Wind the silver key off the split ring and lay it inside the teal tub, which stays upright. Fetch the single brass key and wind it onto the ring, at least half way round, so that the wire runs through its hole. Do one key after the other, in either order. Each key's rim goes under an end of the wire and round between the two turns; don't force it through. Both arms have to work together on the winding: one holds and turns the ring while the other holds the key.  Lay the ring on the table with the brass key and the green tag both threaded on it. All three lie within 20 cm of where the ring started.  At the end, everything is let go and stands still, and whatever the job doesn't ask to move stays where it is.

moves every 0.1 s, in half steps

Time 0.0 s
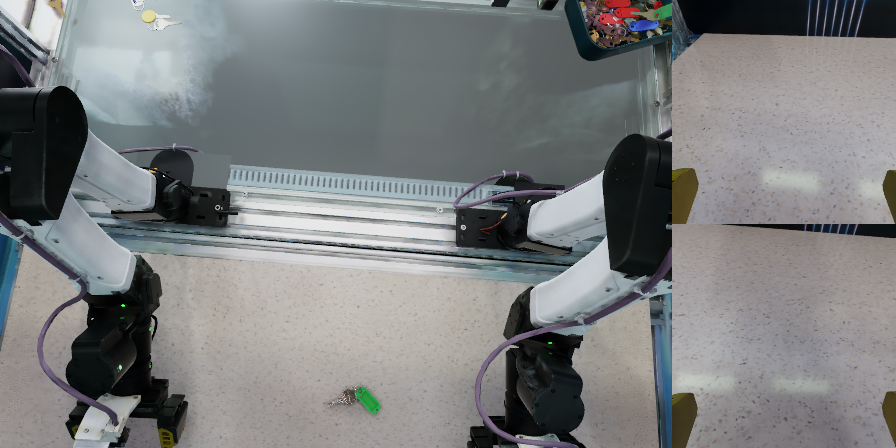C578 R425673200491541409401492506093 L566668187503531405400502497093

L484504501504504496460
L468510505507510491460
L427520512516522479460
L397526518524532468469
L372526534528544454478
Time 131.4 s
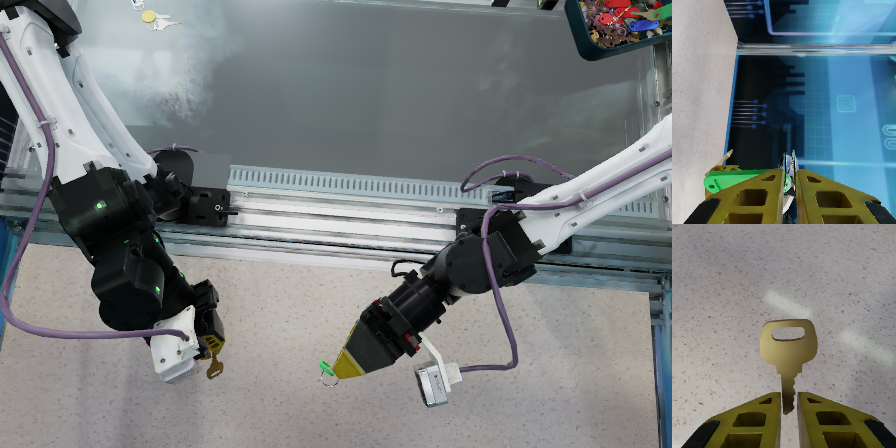C578 R461658234538563432413499450005 L499631232423503436498400499005

R674292472371454446495
R638286491384474433495
R608290499400488422495
R587378481438506433495
R576458466469516444495
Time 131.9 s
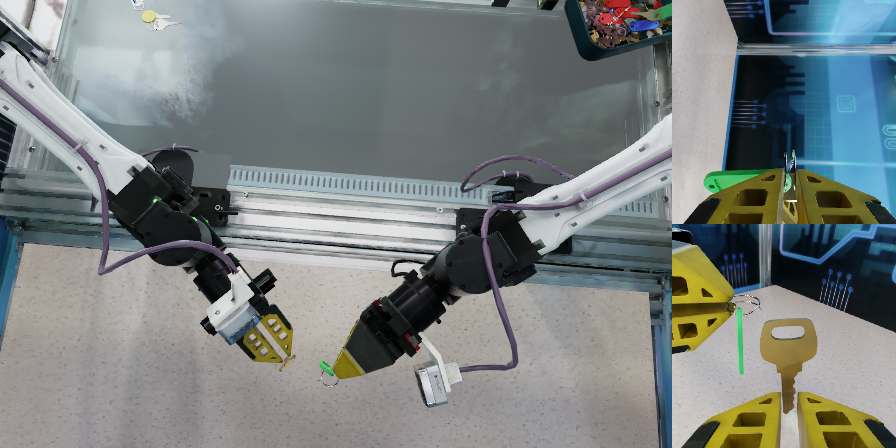C578 R487640234563513423424492436005 L499631232423503436498400499005

R551502460491522457495
R523498462495522460495
R504446474487518459495
R503428482483512461495
R503440490486506471495
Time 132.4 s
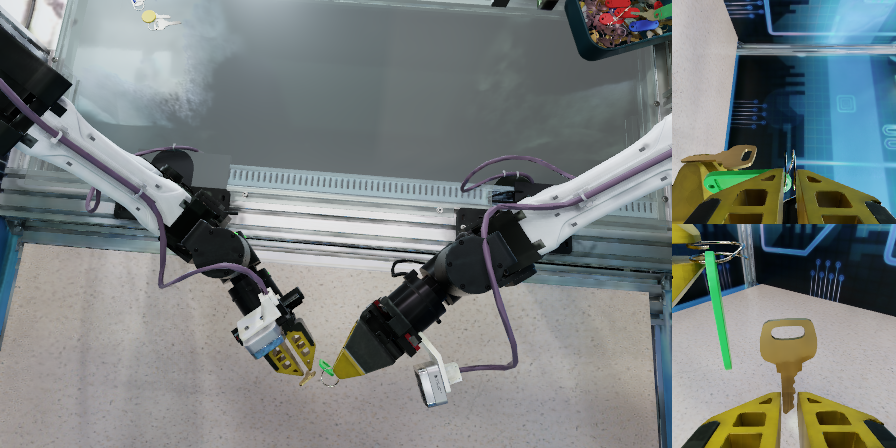C578 R491647230556510418417500444005 L499631232423503436498400499005

R508454493488502477495
R508464495491500483495
R508468497491500485495
R508470497493500487495
R506472498493500489495
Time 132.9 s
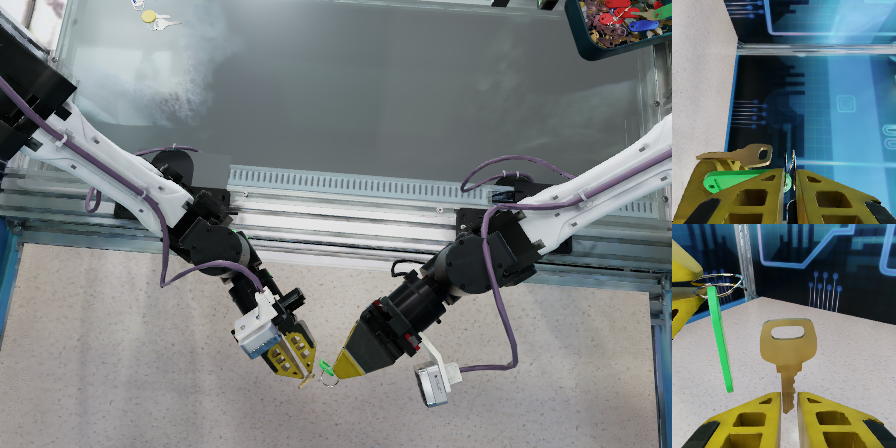C578 R491645229556505417417503445005 L499631232423503436498400499005

R504476498493500491495
R504482498495500492495
R504488498
R502492500
R502496500
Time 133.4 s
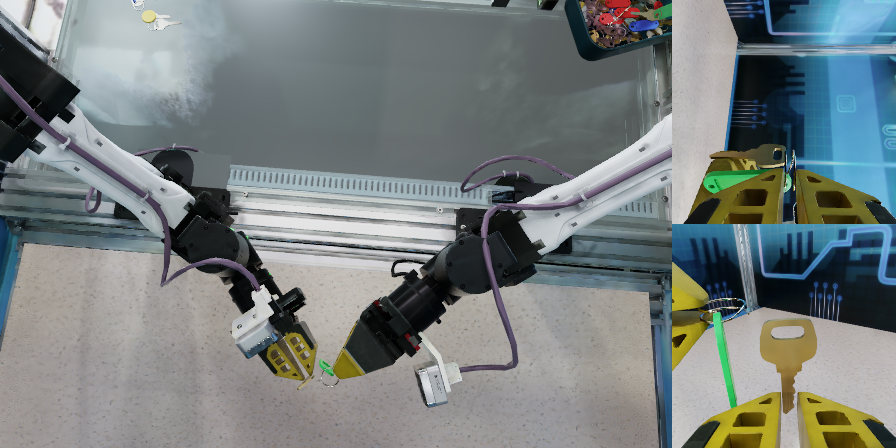C578 R492642229556501417417505445005 L499631232423503436498400499005

hold
hold
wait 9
R502502500500498502495 L500500500500498502495
R504502500500496502495 L500498502500496502495
R506504504500492504495 L502496504500494502495
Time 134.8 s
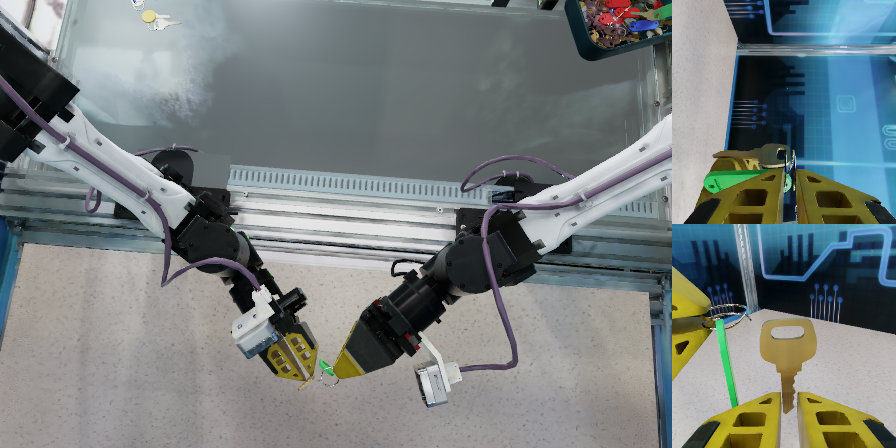C578 R492642229556501417417505444005 L499631233423503436498400499005

R508506505500490504495 L502496504500492502495
R515508511500488504495 L502496504500490502495
R517508515500488504495 L502496504500490502495
R515508513500490504495 L502496502500492502495
R515508515500490504495 L504496502500492502495
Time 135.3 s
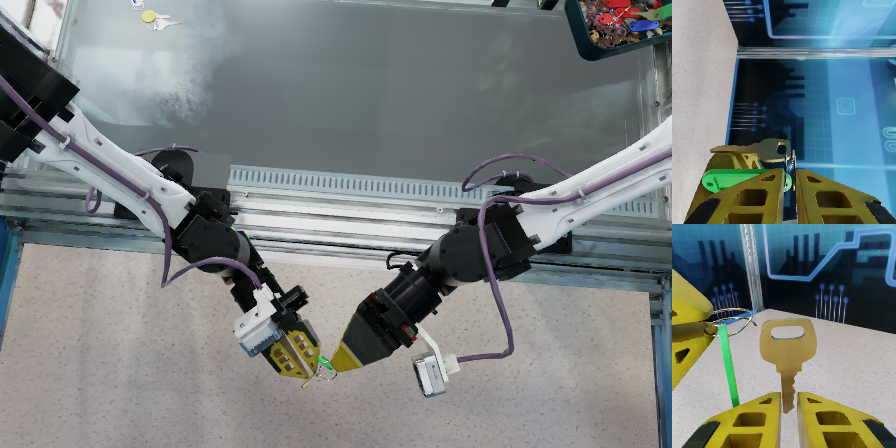C578 R493642230558501418418505442005 L499631234425502434498400499005

R518508519500490504495 L502496502500492504495
R515508517500490504495 L500496504500494502495
R513508515500492504495 L502496502
R511508513500494504495 L502496502
R511508513500494504495 L502496502
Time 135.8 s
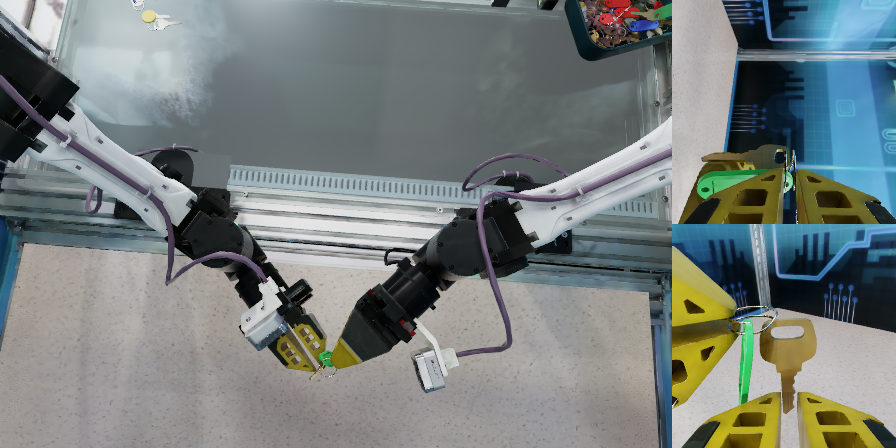C578 R496642232561501421421505439005 L499630235426502433498400499005

R509508509500494504495
R504508506 L502496500
R502508504 L502496498
R502508504 L502496498
R502508502 L502496498
